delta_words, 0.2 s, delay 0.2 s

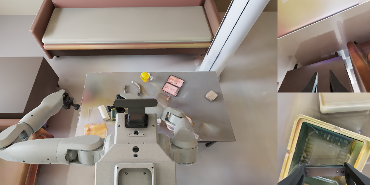R -192 1320 582, -24 97 -10, -40 0 91, 55. L -575 1230 589, -15 99 7, -38 0 -92, 18. Camera 1382, -1 86 50, 100 1 0

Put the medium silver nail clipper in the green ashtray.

R left 2 down 28 near 1 tipnear 1 close 40 L tipaway 0 close 1
